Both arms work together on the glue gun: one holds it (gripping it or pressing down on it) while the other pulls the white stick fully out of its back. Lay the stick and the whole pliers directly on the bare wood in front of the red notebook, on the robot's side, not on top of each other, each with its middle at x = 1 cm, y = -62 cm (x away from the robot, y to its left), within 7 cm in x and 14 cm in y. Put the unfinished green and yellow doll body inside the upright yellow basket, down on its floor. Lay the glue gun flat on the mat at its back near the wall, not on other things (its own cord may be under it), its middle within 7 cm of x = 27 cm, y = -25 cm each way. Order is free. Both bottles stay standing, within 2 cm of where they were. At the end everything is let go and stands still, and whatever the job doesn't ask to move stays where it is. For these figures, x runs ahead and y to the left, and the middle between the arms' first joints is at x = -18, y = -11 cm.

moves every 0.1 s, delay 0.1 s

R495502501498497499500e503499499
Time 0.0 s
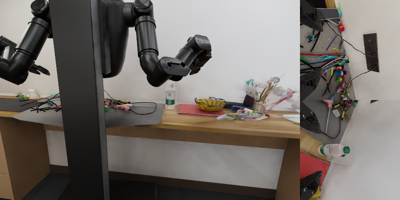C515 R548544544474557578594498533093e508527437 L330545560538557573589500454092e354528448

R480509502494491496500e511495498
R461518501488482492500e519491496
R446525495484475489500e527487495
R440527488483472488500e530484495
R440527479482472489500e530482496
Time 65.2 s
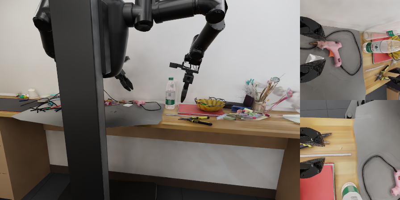C515 R548582531478598504518500598029e565464461 L466575588560579485476500403049e362511545

hold
hold
hold
hold
hold
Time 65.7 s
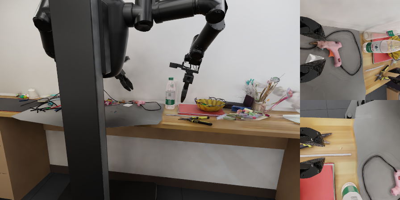C515 R548582531478598504518500598029e565464461 L466575588560579485476500403049e362511545

done
